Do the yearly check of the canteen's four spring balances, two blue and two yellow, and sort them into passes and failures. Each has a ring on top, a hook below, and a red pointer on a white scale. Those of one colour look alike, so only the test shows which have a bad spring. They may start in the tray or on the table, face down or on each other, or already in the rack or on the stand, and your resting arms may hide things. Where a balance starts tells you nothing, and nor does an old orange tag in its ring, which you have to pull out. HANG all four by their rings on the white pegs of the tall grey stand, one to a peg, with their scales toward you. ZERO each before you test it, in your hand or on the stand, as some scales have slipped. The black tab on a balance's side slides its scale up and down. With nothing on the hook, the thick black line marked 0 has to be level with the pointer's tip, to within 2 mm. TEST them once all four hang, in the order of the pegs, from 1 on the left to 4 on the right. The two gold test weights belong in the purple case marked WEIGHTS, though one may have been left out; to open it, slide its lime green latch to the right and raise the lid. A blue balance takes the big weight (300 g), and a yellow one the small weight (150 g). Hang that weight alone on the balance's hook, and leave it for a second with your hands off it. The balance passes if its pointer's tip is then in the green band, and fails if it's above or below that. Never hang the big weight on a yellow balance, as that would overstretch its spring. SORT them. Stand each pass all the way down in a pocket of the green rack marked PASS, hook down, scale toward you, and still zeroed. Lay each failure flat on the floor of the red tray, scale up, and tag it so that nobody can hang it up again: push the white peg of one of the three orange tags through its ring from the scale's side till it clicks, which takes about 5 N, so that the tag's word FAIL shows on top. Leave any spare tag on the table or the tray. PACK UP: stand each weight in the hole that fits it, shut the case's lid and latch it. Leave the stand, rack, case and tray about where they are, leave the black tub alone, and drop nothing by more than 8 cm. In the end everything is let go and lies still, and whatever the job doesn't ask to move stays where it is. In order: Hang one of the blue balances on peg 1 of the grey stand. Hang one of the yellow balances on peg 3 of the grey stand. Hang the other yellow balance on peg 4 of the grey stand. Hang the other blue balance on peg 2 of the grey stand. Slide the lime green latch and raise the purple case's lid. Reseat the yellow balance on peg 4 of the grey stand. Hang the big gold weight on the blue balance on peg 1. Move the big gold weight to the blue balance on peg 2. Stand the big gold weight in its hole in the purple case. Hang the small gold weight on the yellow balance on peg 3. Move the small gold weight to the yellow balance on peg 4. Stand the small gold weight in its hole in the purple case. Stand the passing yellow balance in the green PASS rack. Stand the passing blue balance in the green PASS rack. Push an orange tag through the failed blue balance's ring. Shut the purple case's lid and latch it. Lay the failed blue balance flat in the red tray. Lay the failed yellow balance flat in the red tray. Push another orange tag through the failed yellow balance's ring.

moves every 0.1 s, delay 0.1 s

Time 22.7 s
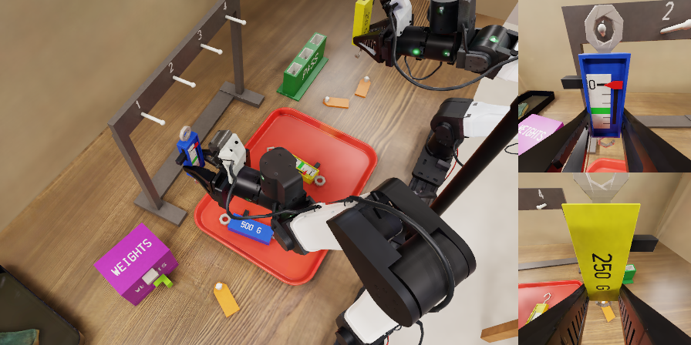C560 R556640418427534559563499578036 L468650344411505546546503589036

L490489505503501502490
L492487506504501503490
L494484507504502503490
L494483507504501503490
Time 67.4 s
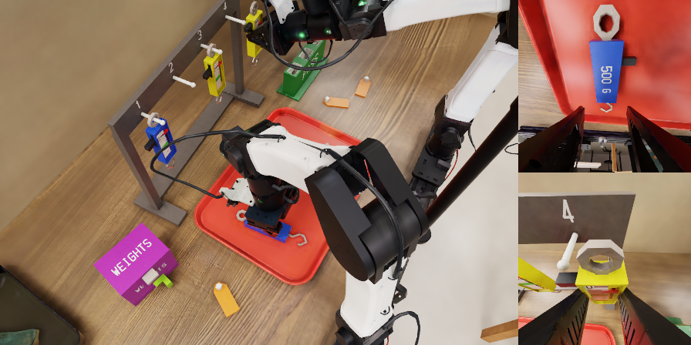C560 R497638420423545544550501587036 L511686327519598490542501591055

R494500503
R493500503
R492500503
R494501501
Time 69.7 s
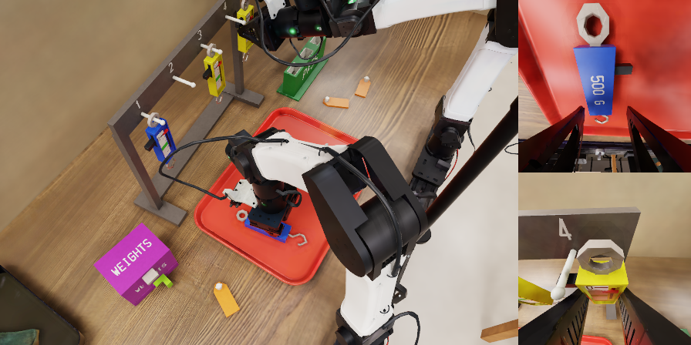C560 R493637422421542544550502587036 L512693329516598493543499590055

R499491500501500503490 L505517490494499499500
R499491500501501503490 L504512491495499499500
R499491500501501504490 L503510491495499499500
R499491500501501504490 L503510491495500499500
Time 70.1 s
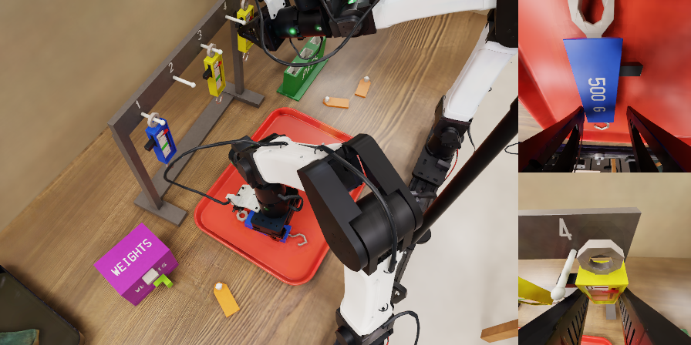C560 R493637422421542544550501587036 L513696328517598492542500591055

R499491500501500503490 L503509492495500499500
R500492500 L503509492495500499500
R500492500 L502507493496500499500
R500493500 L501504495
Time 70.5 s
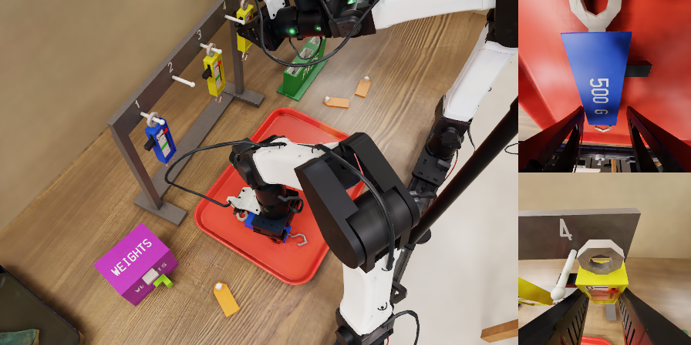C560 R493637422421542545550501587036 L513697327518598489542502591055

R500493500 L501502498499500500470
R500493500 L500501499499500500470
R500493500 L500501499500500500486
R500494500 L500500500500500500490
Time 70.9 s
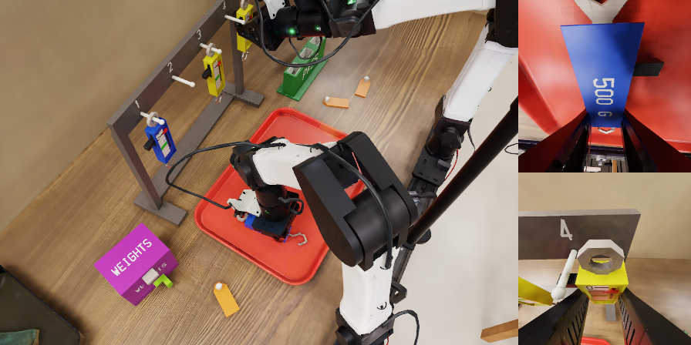C560 R493637422421542545550501587036 L513698326518598488542504590036

R500494500 L500500500500500500490
R501495500 L500500500500500500490
R501496500 L498486503502500501490
R501496499 L496471507503500502490
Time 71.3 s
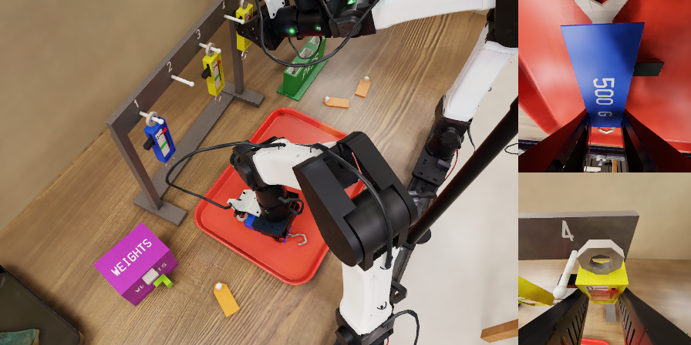C560 R492636422421541545550501587036 L513698326518598488542504590036

R501496499 L493461511505500503490
R501496500 L485452512511500510490
R501496500 L480448507514500515490
R501496499 L483455501511500514490
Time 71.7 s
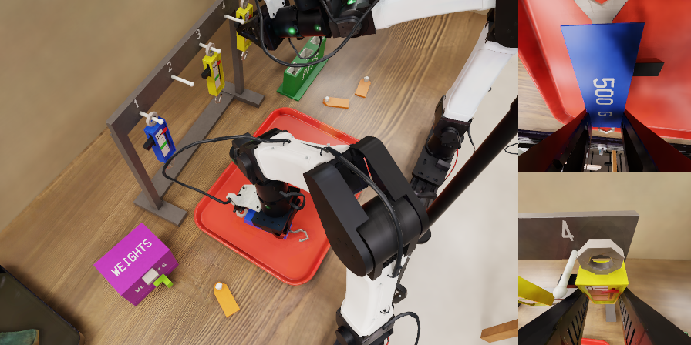C560 R492636422421541545550501587036 L513690326515598490542503591036

R501496500 L483462492510500517490
R501496500 L480468483509499519490
R501496500 L478468476509499522490
R501497500 L474467478510500524490
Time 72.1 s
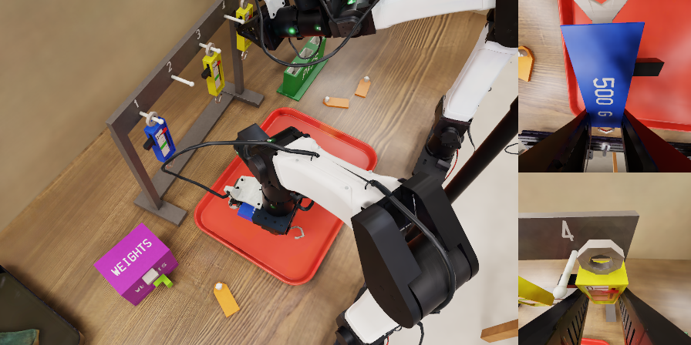C560 R492636422421541545550501587036 L509679323499600500541500591036

R501496499 L475468477510501524490
R501497500 L475469477509501525490
R501497500 L476469476509501525490
R501497500 L477469476508501525490
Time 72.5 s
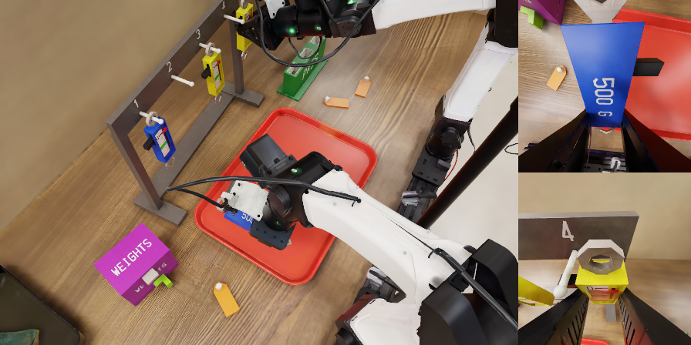C560 R492636422420541545550501587036 L502671317475596513540498591036

R500497500 L478469476507500524490
R500497500 L479469477507501524490
R500497500 L480469477507501524490
R500497500 L481469477507501524490
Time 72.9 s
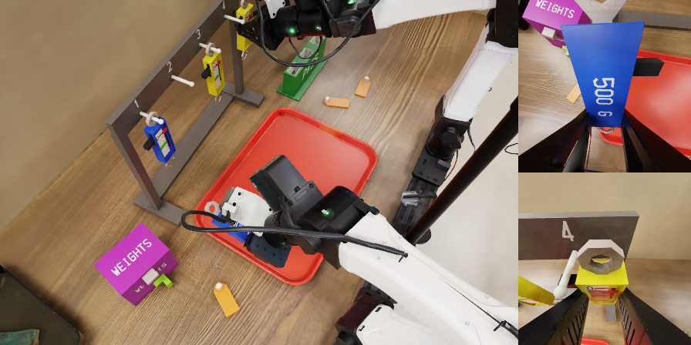C560 R492636422421541545550501587036 L496662310453585523539498592036

R500497500 L482470478506501524490
R500498500 L483471479505501524490
R500498500 L485471480505501524490
R500498500 L487471481504501522490
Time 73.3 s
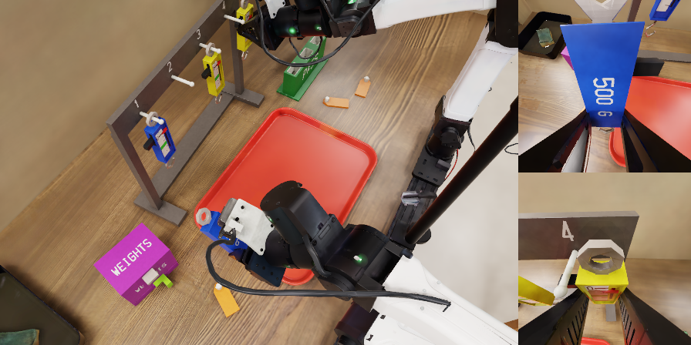C560 R493636422421541545550501587036 L489653303430565530537498593036

R500498500 L492477488503502516490
R500498500 L495479493503503514490
R500498500 L496482495503504513490
R500498500 L496481494503503512490
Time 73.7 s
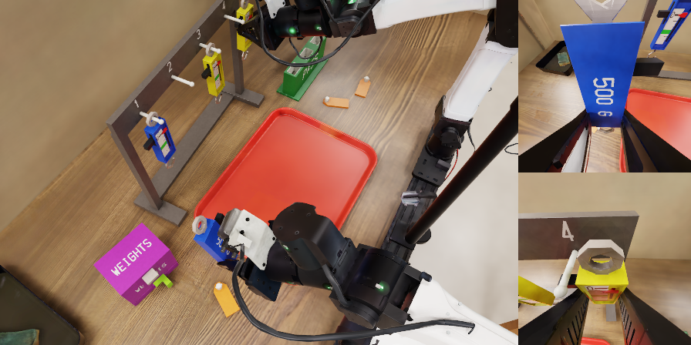C560 R493636422421541545550501587036 L485647298420551530535500594036

R500498500 L497482496503504511490
L499484498503504509490
R500498500 L500485499502504509490
L499484500502504509490
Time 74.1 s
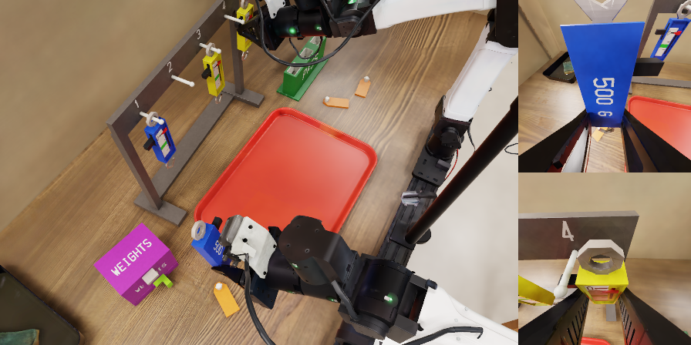C560 R493636422421541545550501587036 L484644296416545531535500594036

L499484499503503509490
L499484498503503509490
L501486499502503508490
L501489501501503506490
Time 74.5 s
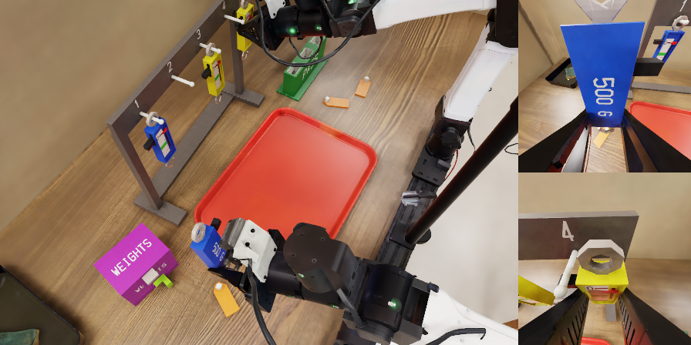C560 R493636422421541545550501587036 L483642295414539532535499594036

L502490502501504505490
L502490502501503504490
L502490502501503504490
L502490502500503504490
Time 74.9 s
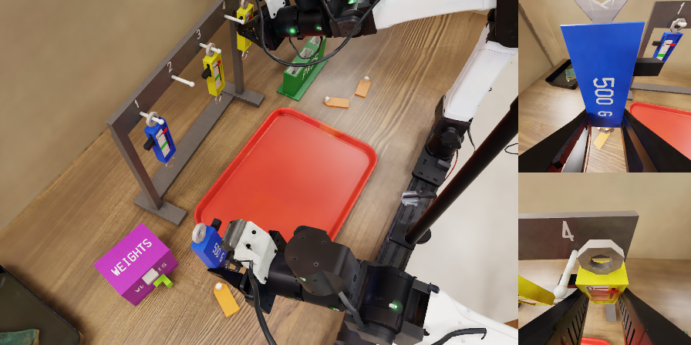C560 R493636422421541545550501587036 L483642295413538533535499594036

L501491502500502504490
L500493501500501503490
L500495500
L500497500
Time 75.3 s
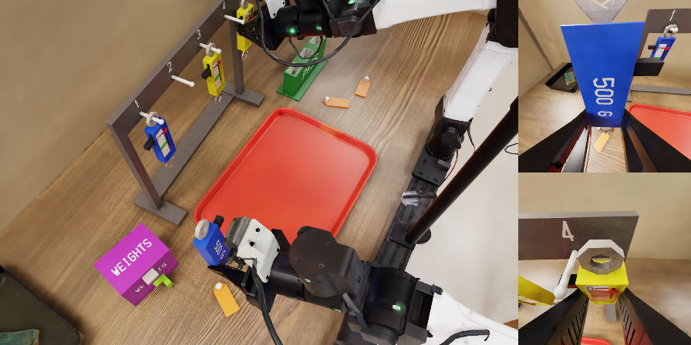C560 R493636422421541545550501587036 L483640295413535535537500593036

L500497500
L500498500
L500498500
L500498500
L500498500
L500498499
L500498499
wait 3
R499498500
R499497500501501501490
R499497500
R499497501
R500497502
R500497502
R500498501
R500497501
R500498502
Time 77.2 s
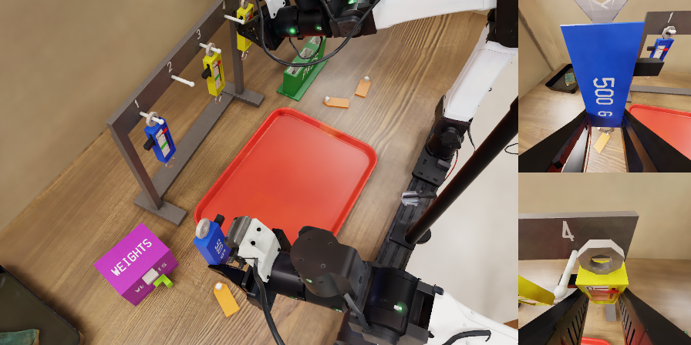C560 R493636422421541545550501587036 L484639295413534535537501593036

R500498502
R500498501
hold
R499498501
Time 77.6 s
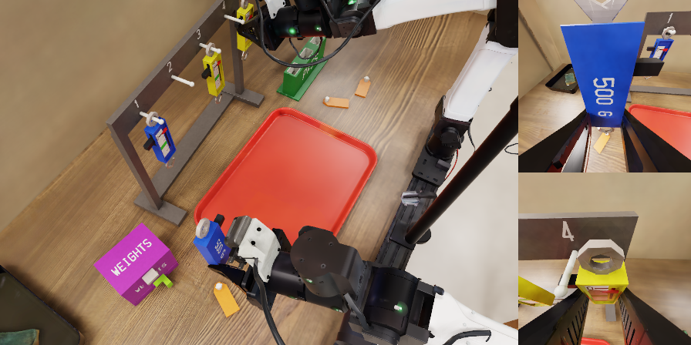C560 R493636422421541545550501587036 L484639295413534535537501593036

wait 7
R499498500
R499498500500499501490
R499498500
R499498500
R499498500
R499498500
R499498500
R499498500
R499498500
R499498500
hold
hold
hold
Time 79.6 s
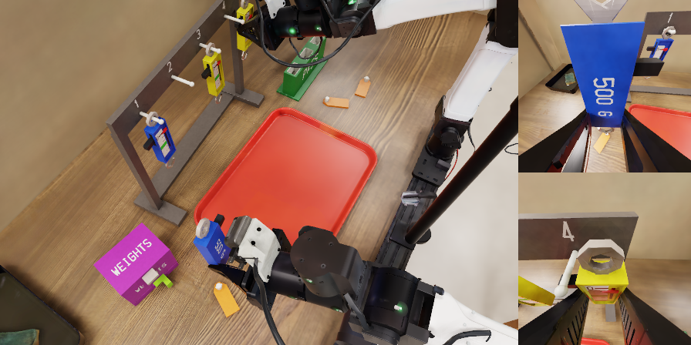C560 R493636422421541545550501587036 L484639295413534535537501593036

hold
R499497500500501502490
R498495501
R499495500
R498495500
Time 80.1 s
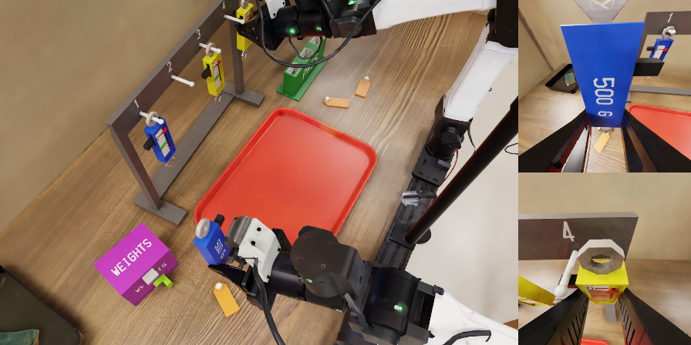C560 R493636422420540545550501587036 L484639295413534535537501593036

R498496500
R498495500
R499496500
R498495500
R499496500
R499496500
R499496500
R499496500
R499496500
R499496500
R499496500
R501502499499500499490
R504509499499500496490
R506513499498500494490
R507517498498500492490
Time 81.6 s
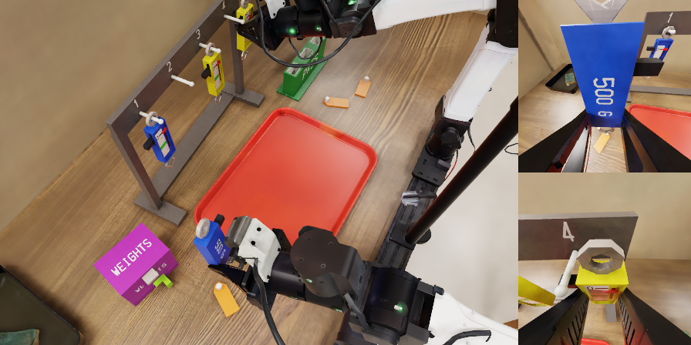C560 R493636422420540545550502587036 L484639295413534535537501593036

R515524502498500490490
R523532506498500489490
R531533496499498489490
R539534487499498489490
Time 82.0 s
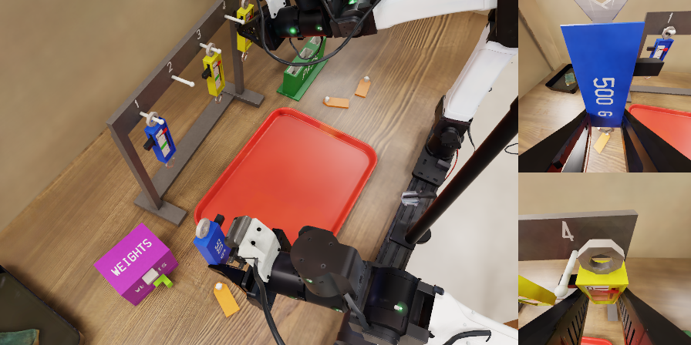C560 R493636421420541544549504587036 L484639295413534535537501593036

R542533483500499489490
R542532480500499488490
R528518480501499491490
R515504481501500494490
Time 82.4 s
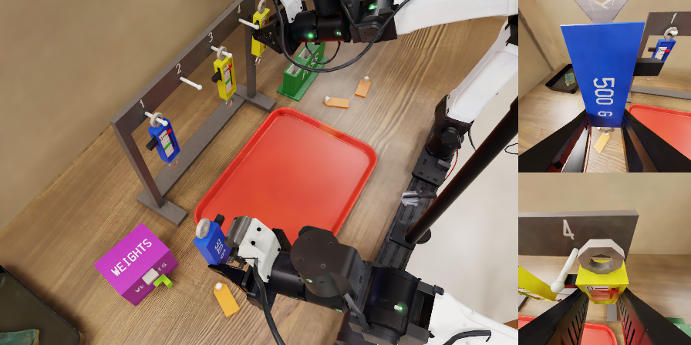C560 R502636417420541544549503587036 L484639295413534535537501593036

R507504488501500495490
R504504494500499496490
R502504497500497496490
R500504499500497496490
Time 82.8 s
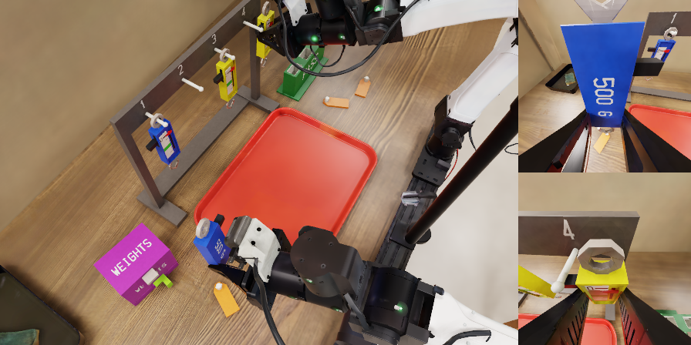C560 R503636417422542546552502585036 L484639295413534535537501593036

R498504501500497496490
R498503499500496496490
R498504499500496496490
R498503499500497496490
R498503499501497496490
R498503500501497496490
R498503499501497496490
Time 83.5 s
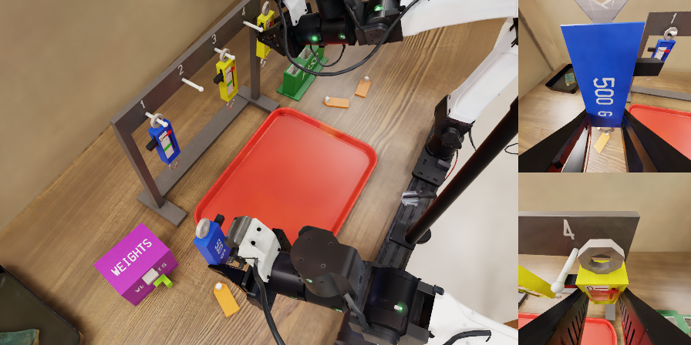C560 R503636416422542546551502586036 L484639295413534535537501593036

R498503500501497496490
R498503500501498497490
R498503500
R498503499
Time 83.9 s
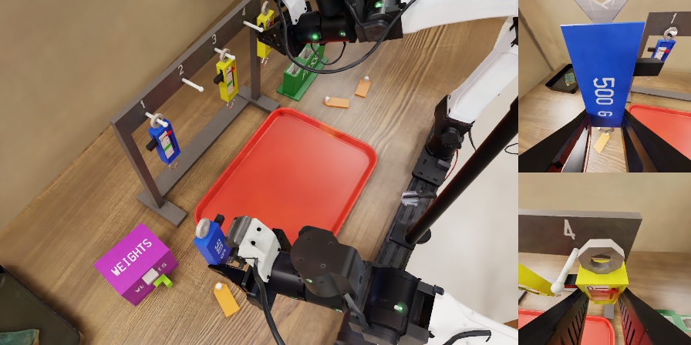C560 R503636417422544545550500587036 L484639295413534535537501593036

R498503499
R499503499
R499504499
R499504499
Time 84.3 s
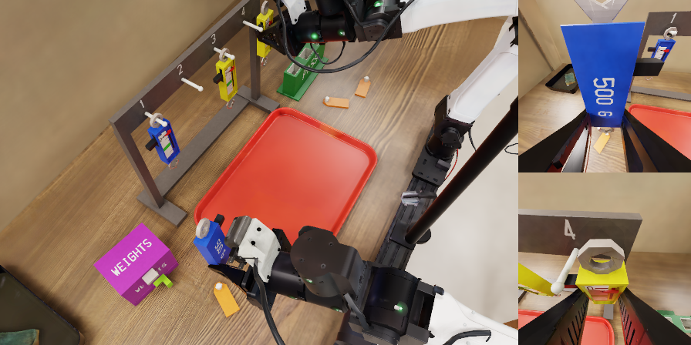C560 R503636417422544545550500587036 L484639295413534535537501593036

R499504499
R500507499
R500510499
R500512498
R501515498
R502519498
R503520498
